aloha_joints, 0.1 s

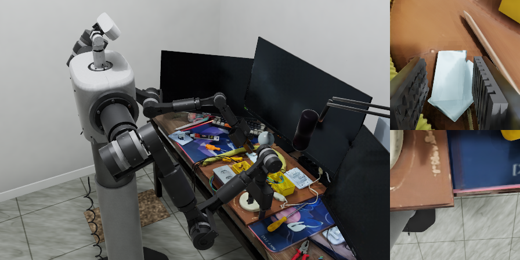R joints -70 76 99 -108 13 131 -6, 471 -416 97, -2 0 -100, 2 -100 0, 80. L joints 36 102 107 44 -22 -66 -154, 665 -10 53, 42 -42 -81, -70 -72 0, 27. Camera -205 -1456 1307, 31 77 -56, 93 -37 0
[0.627, 1.774, 1.866, 0.775, -0.392, -1.150, -2.684, 0.34, -1.224, 1.323, 1.732, -1.880, 0.226, 2.279, -0.105, 1.00]

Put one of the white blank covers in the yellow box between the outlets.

[0.615, 1.784, 1.867, 0.729, -0.390, -1.121, -2.677, 0.34, -1.224, 1.323, 1.732, -1.880, 0.226, 2.279, -0.105, 1.00]
